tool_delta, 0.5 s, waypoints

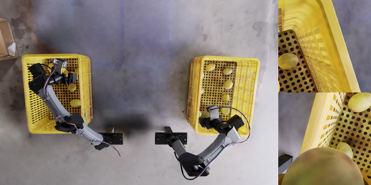R 395 1182 -309, -25 95 19, 94 19 27, 58. L -400 1192 -47, 46 84 28, 87 -38 -30, 83. Camera 1500, 0 99 -14, 100 0 0

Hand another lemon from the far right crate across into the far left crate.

R628337580530546448494 L485675543459484483501
